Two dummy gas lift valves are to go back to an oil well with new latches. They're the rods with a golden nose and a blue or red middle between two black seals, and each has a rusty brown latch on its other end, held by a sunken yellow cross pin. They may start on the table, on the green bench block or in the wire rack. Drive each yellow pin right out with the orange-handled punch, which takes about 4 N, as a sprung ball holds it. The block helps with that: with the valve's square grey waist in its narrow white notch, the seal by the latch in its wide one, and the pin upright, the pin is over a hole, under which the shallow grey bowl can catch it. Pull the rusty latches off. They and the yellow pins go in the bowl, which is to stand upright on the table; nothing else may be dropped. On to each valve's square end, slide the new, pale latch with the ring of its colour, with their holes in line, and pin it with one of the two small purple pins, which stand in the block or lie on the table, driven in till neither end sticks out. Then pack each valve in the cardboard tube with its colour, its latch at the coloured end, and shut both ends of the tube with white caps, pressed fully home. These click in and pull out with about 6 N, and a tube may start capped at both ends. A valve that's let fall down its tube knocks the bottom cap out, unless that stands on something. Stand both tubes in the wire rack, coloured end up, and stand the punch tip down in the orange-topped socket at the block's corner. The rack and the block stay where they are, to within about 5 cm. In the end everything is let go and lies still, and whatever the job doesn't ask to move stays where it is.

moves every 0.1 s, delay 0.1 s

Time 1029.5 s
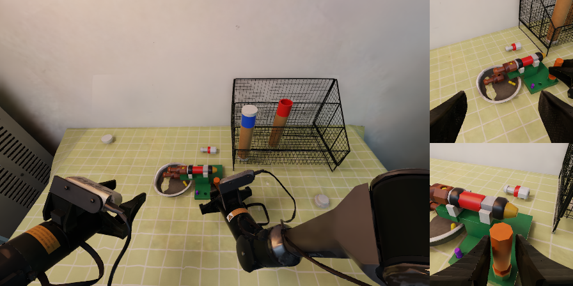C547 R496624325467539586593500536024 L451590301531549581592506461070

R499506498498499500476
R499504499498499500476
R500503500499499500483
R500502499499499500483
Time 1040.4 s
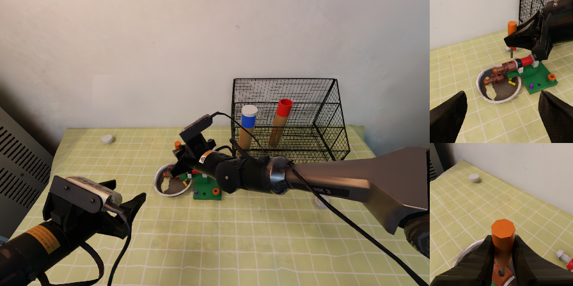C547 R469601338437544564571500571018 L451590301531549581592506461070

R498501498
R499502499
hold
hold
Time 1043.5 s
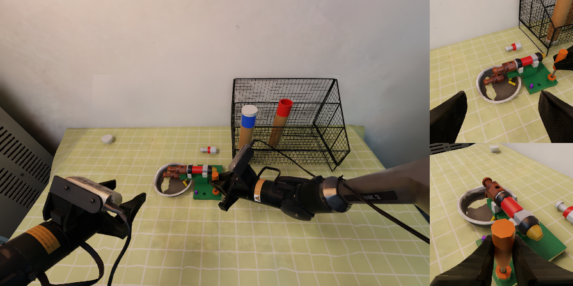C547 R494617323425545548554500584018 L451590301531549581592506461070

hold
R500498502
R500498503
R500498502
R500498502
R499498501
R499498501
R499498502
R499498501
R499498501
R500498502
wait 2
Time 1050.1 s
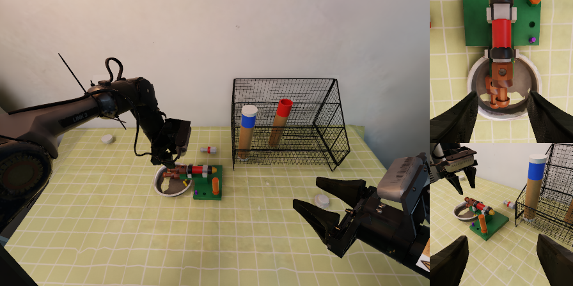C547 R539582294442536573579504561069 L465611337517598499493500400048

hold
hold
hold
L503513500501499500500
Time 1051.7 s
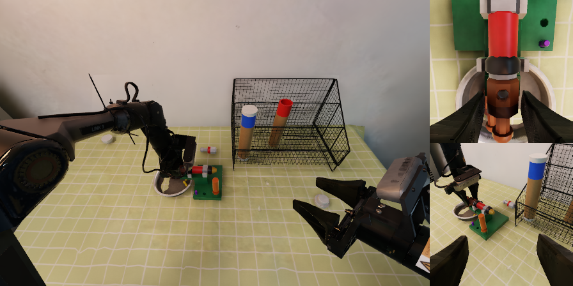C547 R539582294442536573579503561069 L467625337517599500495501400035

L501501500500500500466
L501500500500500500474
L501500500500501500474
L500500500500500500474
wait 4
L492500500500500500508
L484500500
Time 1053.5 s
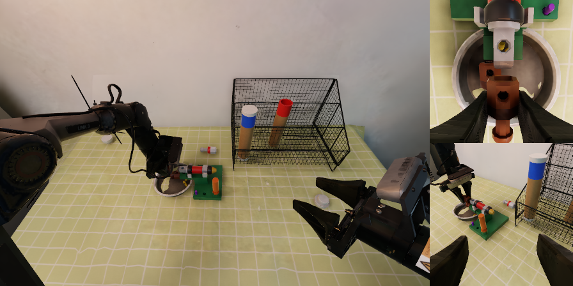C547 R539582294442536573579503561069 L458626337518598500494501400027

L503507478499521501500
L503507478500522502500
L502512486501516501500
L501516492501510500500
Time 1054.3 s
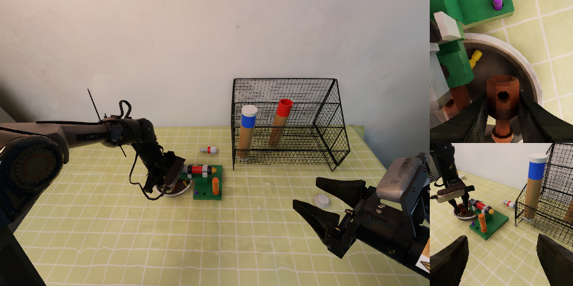C547 R539582294442536573579503561069 L459635329516599494468499405027

L500502500
hold
hold
L499501499500500500514
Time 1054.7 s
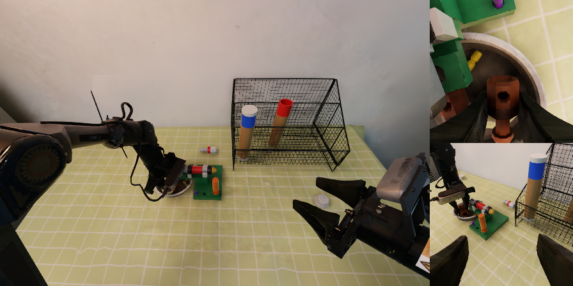C547 R539582294442536573579503561069 L459636329516599494468499405027

L499501499500500500510
L496484501
L492466503500499501500
L489456518504498503500
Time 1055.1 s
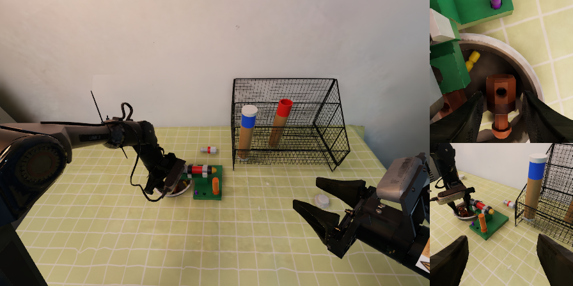C547 R539582294442536573579503561069 L459635329516598493467499406037

L487452533509497505500
L495464557514487505500
L504474573517478504500
L527492571514476498500
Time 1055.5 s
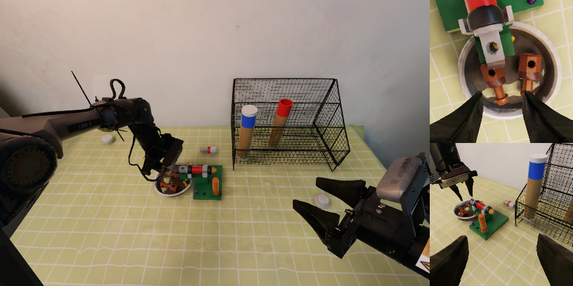C547 R539582294442536573579503561069 L458623342513599504474508404037

L547506563511479492500
L554509550510490492500
L552505542510497493500
L538498530509501496500
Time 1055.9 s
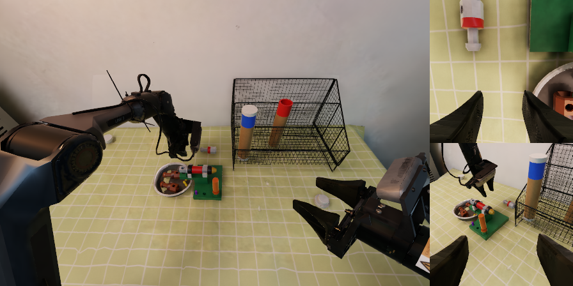C547 R539582294442536573579503561069 L472625361516597518492520402037

L527494522508501498500
L514494514505500499500
L506494509503500499500
L500495507
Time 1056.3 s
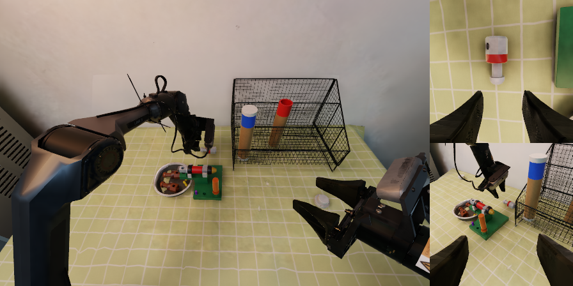C547 R539582294442536573579503561069 L481626366519595523491525404037

L499495505
L499495505
L499495504
L499496503
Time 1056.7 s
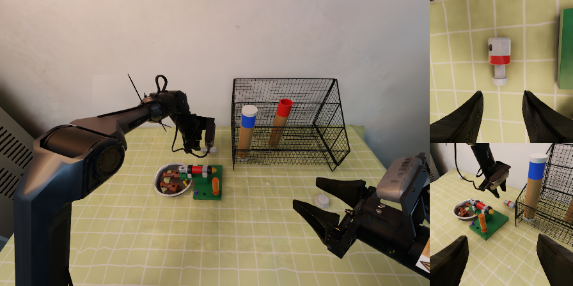C547 R539582294442536573579503561069 L481625367519595524491526404037

L499498502
L499498502
hold
hold
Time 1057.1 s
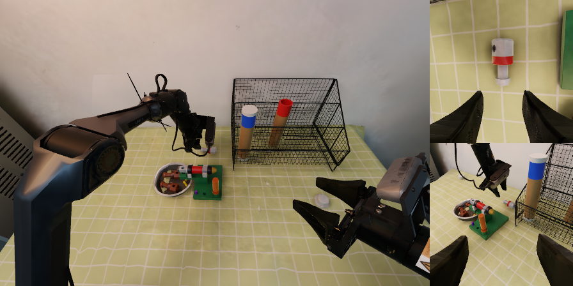C547 R539582294442536573579503561069 L481625368520595525491527404037

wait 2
L502513503
L504524506
L506531508
L506532509
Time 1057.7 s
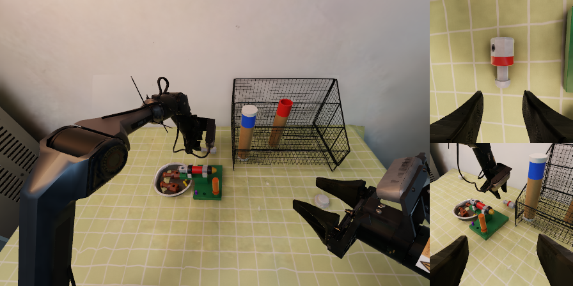C547 R539582294442536573579503561069 L481629368519595524491526404037

L507523509
L507516507
L507508505502499499490
L506503503501499499490
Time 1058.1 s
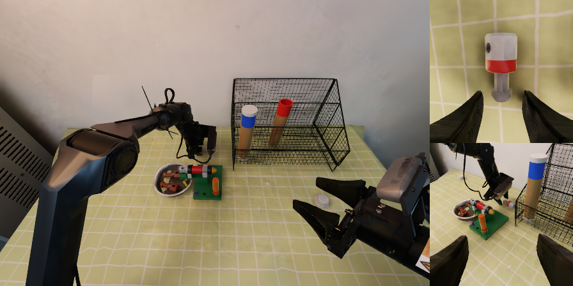C547 R539582294442536573579503561069 L482637370518595524491526404035

L505500502501500499495
L504500501
L504500500
L504500500
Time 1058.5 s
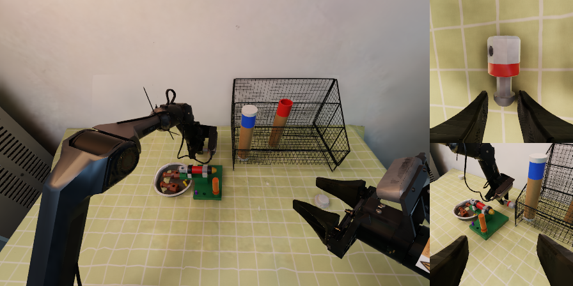C547 R539582294442536573579503561069 L482638371518595525491527404028

L503500500500499499472
L502500500500499499472
L501500500500499499482
L501500500500500499482
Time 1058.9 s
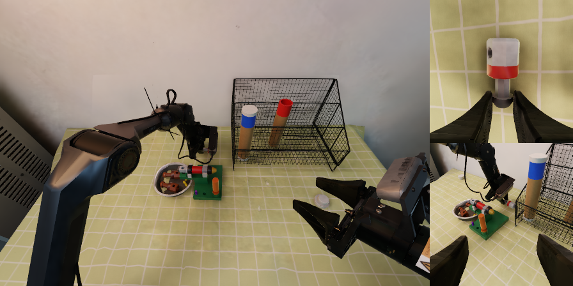C547 R539582294442536573579503561069 L483638371518595525491527404019

L501500500500500499482
hold
hold
hold
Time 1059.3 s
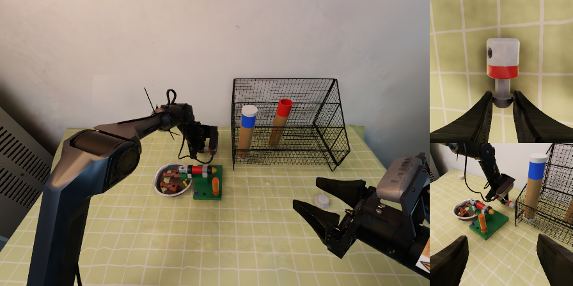C547 R539582294442536573579503561069 L483638371519595525492527404019

hold
L495486501501499501490
L491471502503498501490
L472464504511495503490
L454459506520493505490
L441462505526492505490
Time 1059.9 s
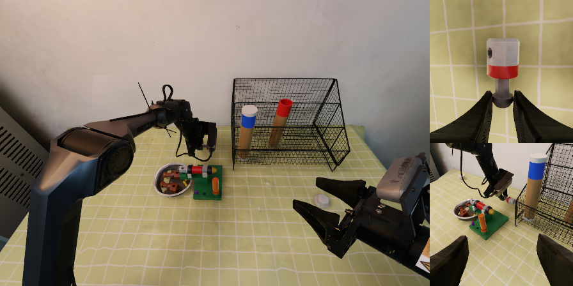C547 R539582294442536573579503561069 L480631371518593531493532406019

L438464504530492505490
L443466496530494504490
L450467489530496502490
L458473479529499501490
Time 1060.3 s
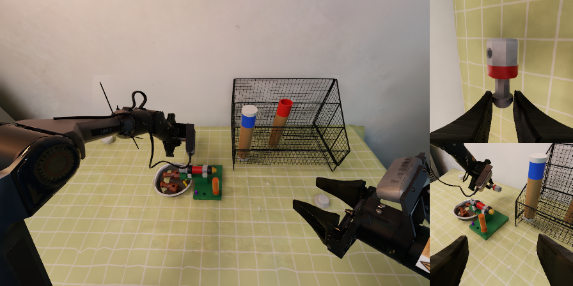C547 R539582294442536573579503561069 L461622370510581558498558419019

L463478471528501500490
L473487460524504499490
L480494452521506498490
L490500449516507496490
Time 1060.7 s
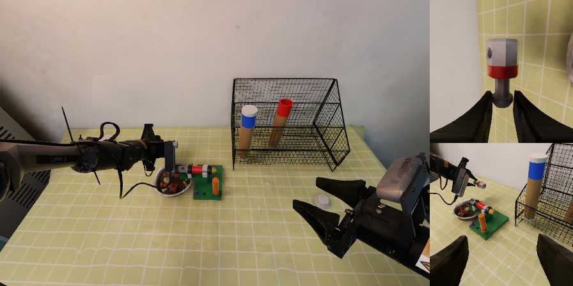C547 R539582294442536573579503561069 L448618359511563577497578437019

L496504449513507495490
L503506458509506496490
L508507468506505496490
L512507483504503498490
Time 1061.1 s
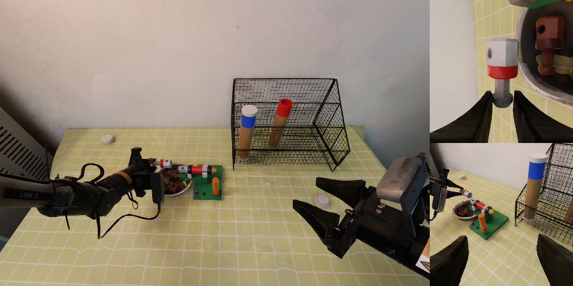C547 R539582294442536573579503561069 L446622342519553582497584446019

L514507493503502498490
L510506498
L505504499
L502502499
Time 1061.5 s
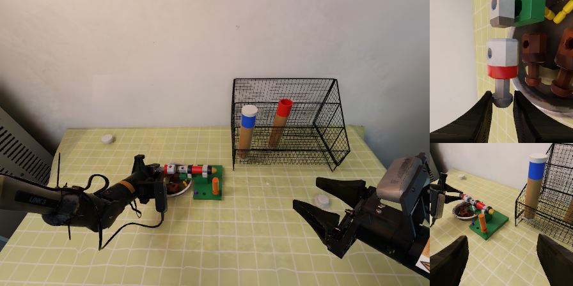C547 R539582294442536573579503561069 L449623339522550584497586449019

L501501499
L501501498
L501501498
L501501499
hold
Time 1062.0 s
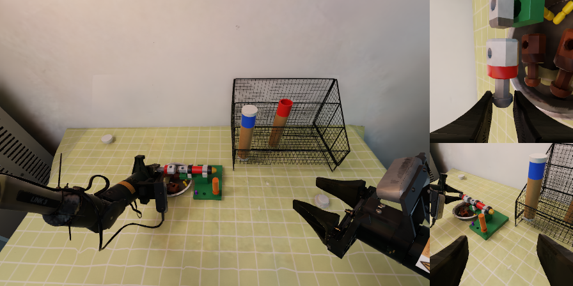C547 R539582294442536573579503561069 L450623339522550584497586449019

hold
L504499499502499500507
L506498498503498500500
L504498499
hold
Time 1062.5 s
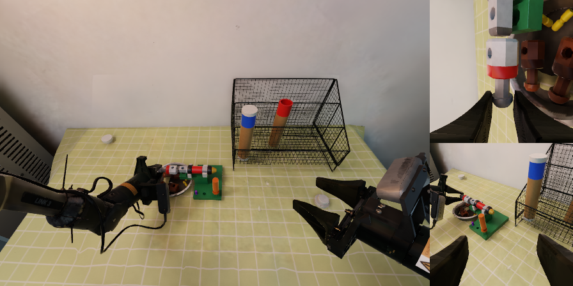C547 R539582294442536573579503561069 L451623339522549585498587451020

hold
hold
hold
L502500500
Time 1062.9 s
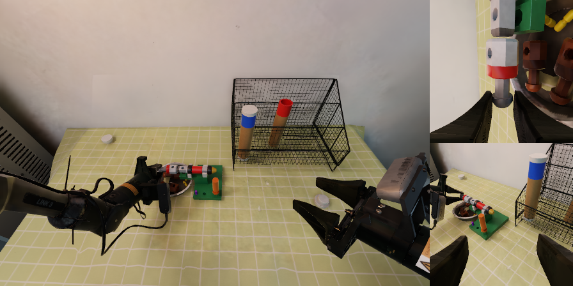C547 R539582294442536573579503561069 L451623339521548585498587451020

L506500500
L507500500
L507500501
L505499501
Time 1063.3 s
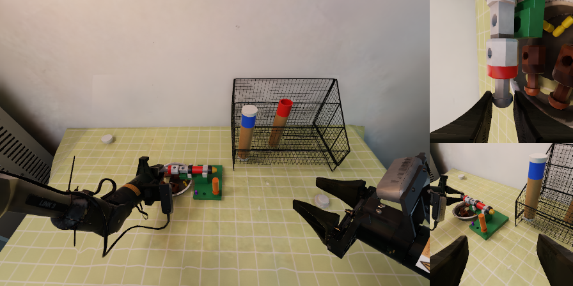C547 R539582294442536573579503561069 L453623338520548585498587451020

L504500501
L503500502
L502500502
L502500502
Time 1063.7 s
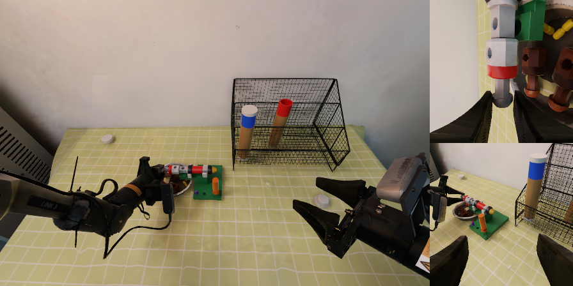C547 R539582294442536573579503561069 L453623338520548586499587451020

L502500502
L502500501
hold
hold
hold
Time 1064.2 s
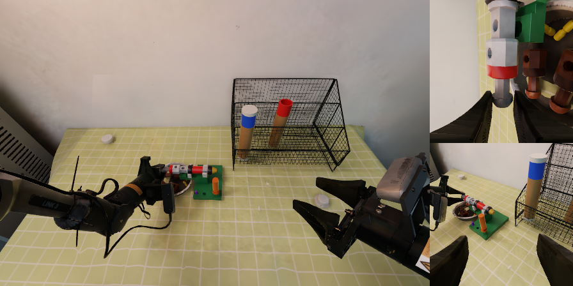C547 R539582294442536573579503561069 L454623339520548586498588452020

hold
L504500500
L508500500
L511500499
L510500499
L509500500
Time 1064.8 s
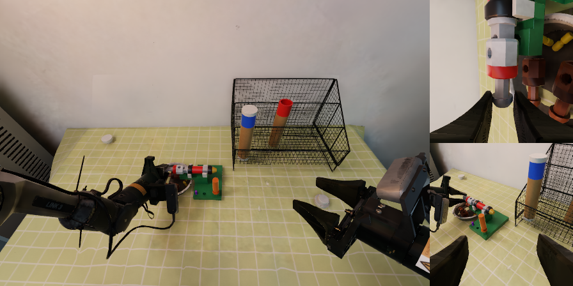C547 R539582294442536573579503561069 L457623338521548585497587452020

L509500500
L505500500
hold
hold
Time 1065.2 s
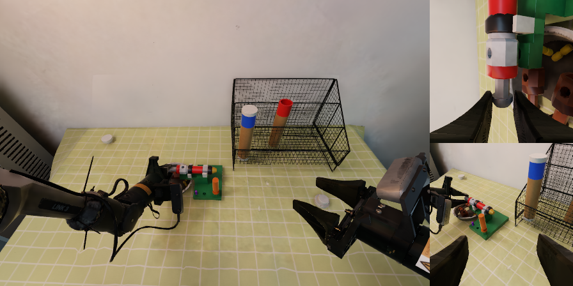C547 R539582294442536573579503561069 L459623338520548585498587451020

hold
hold
L501500500500501500514
L501500500500501500513
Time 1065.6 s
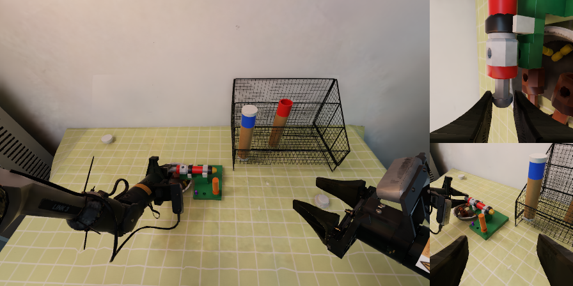C547 R539582294442536573579503561069 L459623338520548585498587451022

L498494489500501500507
L495489477
L498486476495497494500
L502486480491494488500
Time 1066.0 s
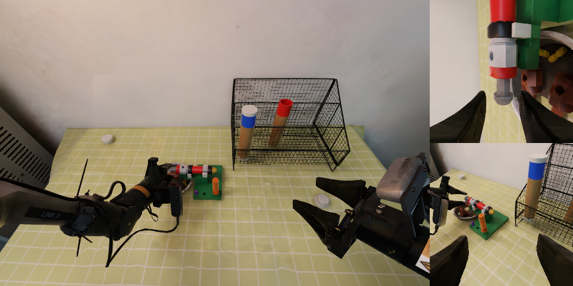C547 R539582294442536573579503561069 L460621335522548585497587451032

L516486489484490477500
L529485495479488469500
L539483495473486466495
L543482490469485467495
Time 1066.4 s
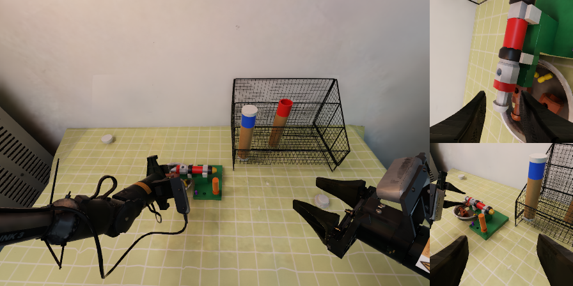C547 R539582294442536573579503561069 L467617331526558577521575437031

L537490483465483472495
L529497479462480477500
L516508478461476485500
L505515480461474491500
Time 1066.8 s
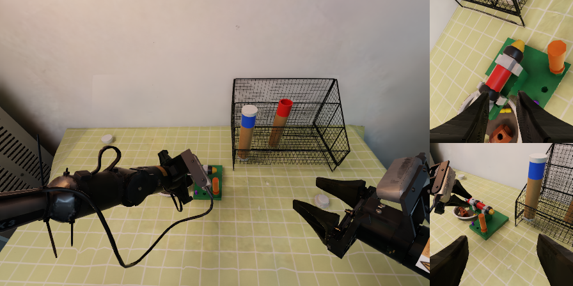C547 R539582294442536573579503561069 L480614327533575557552536423025

L495522485466475497500
L491524487471477500500
L491520491479481500500
L491515494485485500500
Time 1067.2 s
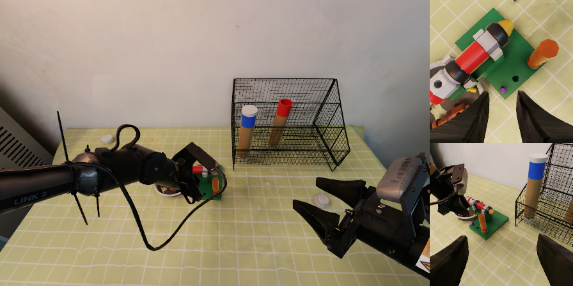C547 R539582294442536573579503561069 L480620321524591534572507431025

L493508498492491500500
L495503500496495500500
L496501501498497500500
L496500501
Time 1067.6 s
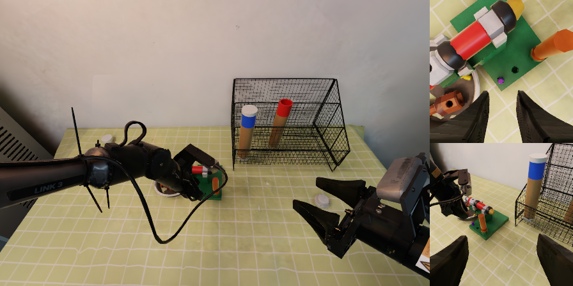C547 R539582294442536573579503561069 L479622320520594527577502436025

L497500501
L497500501
L497500500
hold
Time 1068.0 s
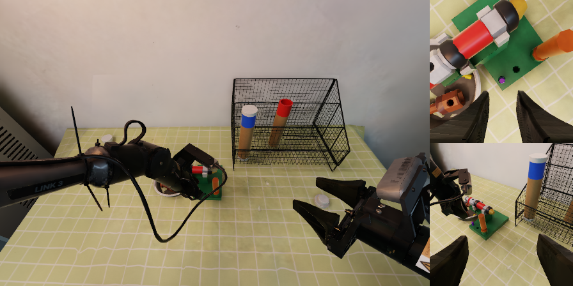C547 R539582294442536573579503561069 L479622320520594527578501437025

hold
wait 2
L503511503498500500500
L506523507495500500500
L508529509496501500500
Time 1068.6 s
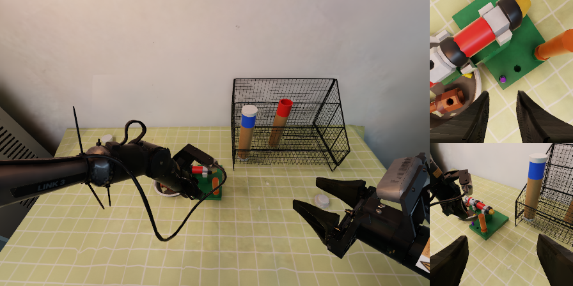C547 R539582294442536573579503561069 L479624320519595525579500438025

L510528511
L509521510
L507516509
L505508507502501499490
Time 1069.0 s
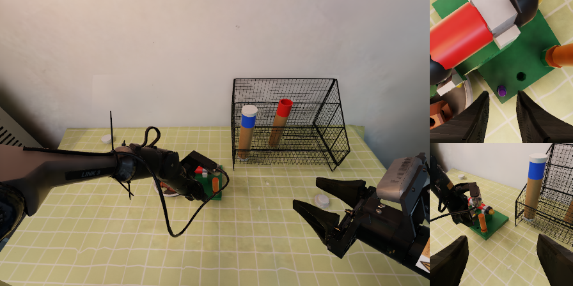C547 R539582294442536573579503561069 L480634322519596521579497439025

L504503505502502499490
L503500504502502500495
L503499504
L502499504
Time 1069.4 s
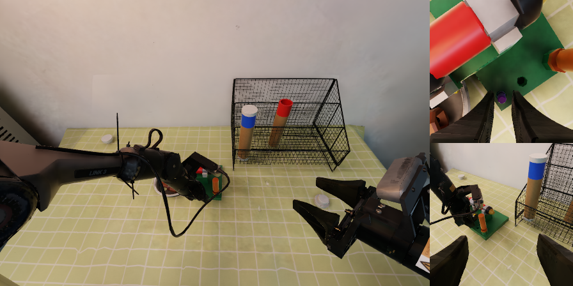C547 R539582294442536573579503561069 L481635322520596521579497439016

L502499503
L502499503502501500484
L501500502501501500484
L501500501501501500494
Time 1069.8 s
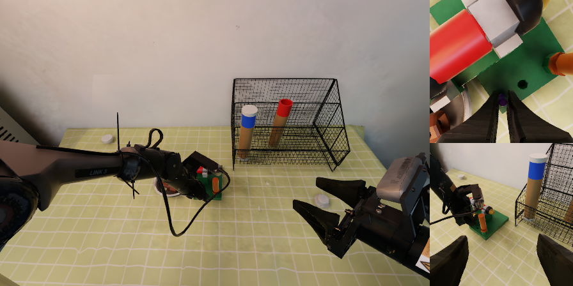C547 R539582294442536573579503561069 L481635323520596522579498438007

L501500500500501500494
L501500500500500500494
hold
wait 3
L499486500
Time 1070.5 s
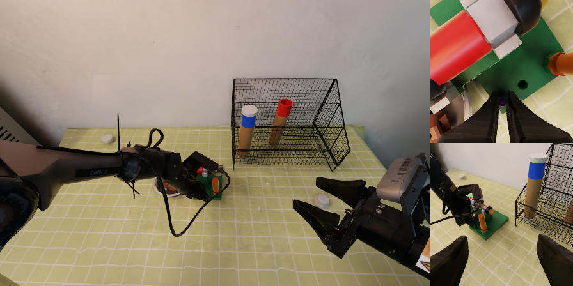C547 R539582294442536573579503561069 L481635323520596522578498438007

L499473500
L497451496502497499494
L494433493503495497494
L489436507504487496494
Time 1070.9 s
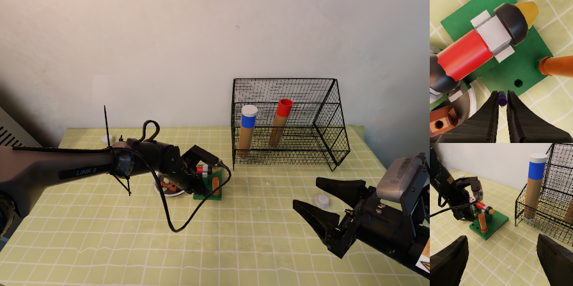C547 R539582294442536573579503561069 L482626324520595524579498439007

L484445522504480497494
L477467531502478499494
L470484533500479502494
L471498524498484503494
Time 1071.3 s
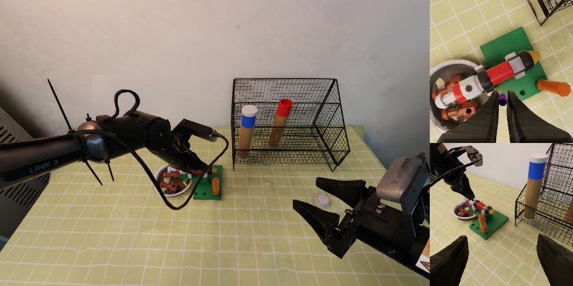C547 R539582294442536573579503561069 L479609332519593533588499453007

L474508516497488503494
L483515506497493502494
L490519501497496501494
L494514499498497501494
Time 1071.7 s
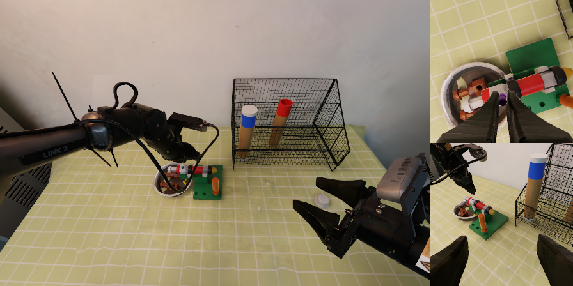C547 R539582294442536573579503561069 L473611338513593533593500464007

L494509498
L495505497
L495504497
L495503497
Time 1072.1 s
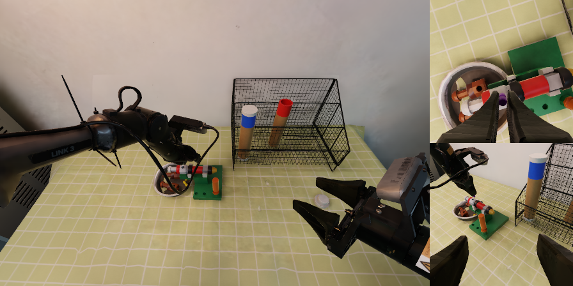C547 R539582294442536573579503561069 L473613338512594533594500465007

L494503497
L495503498
L497502498
L498500499
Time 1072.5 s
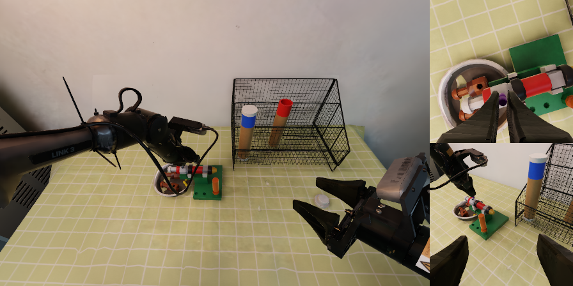C547 R539582294442536573579503561069 L472614337512594532594500465007

hold
hold
hold
L500500499
L500501499499501501494
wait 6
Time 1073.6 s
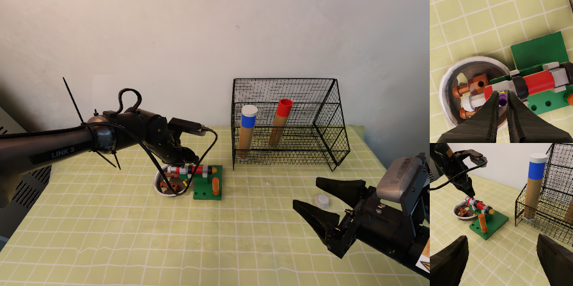C547 R539582294442536573579503561069 L471615337511594531594501466007

hold
hold
hold
hold
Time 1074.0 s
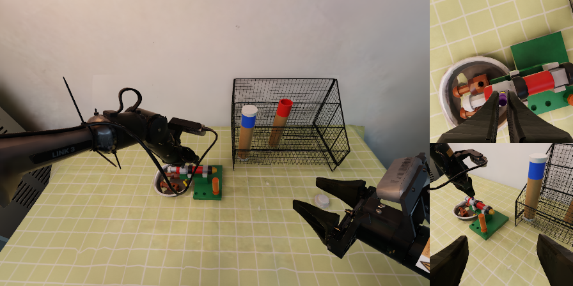C547 R539582294442536573579503561069 L471615337511594531594501466007

hold
L500502500
L500504500
L500505500
L501506500
L501507500
L501508500
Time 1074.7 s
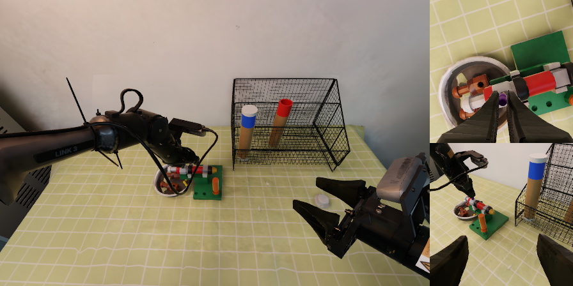C547 R539582294442536573579503561069 L471616337510595531594501466007

L500507499
L500505499
L500503499
L500503499
